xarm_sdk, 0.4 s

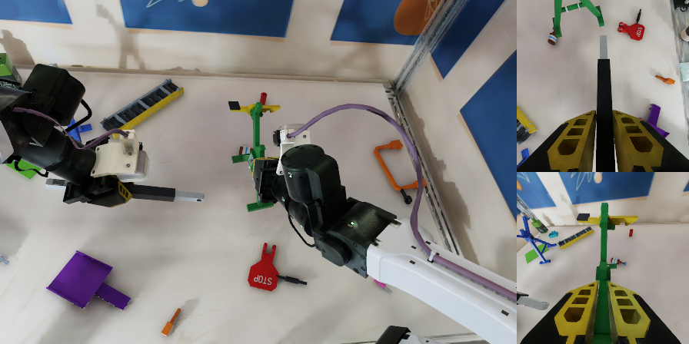R 342 -106 183, 83 27 -49, 21 -96 -18, 10. L 299 140 162, 3 -53 -85, -100 0 -4, 18. Camera -1 -2 699, 53 -14 -84, -8 -99 12
right.set_servo_cartesian([342.1, -106.2, 182.7, -160.2, -58.6, -4.9])
right.set_gripper_position(91)
left.set_servo_cartesian([299.3, 139.7, 161.7, -177.6, -31.7, -91.4])
left.set_gripper_position(164)

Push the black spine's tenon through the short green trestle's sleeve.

right.set_servo_cartesian([324.6, -79.6, 165.3, -158.9, -59.3, -15.4])
right.set_gripper_position(0)
left.set_servo_cartesian([326.1, 154.6, 151.7, -178.5, -34.6, -91.4])
left.set_gripper_position(42)
